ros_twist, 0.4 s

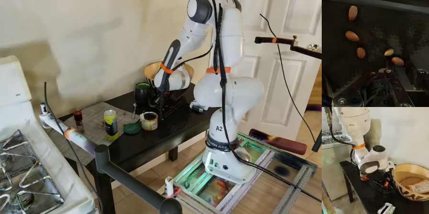R 494 -156 14, 28 5 -96, -19 98 0, 26. Camera -426 849 859, 57 -63 -52, -74 -67 0

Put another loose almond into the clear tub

twist: {linear: {x: -0.001, y: -0.001, z: 0.000}, angular: {x: 0.00, y: 0.01, z: 0.01}}
gripper: {position: 0.044}
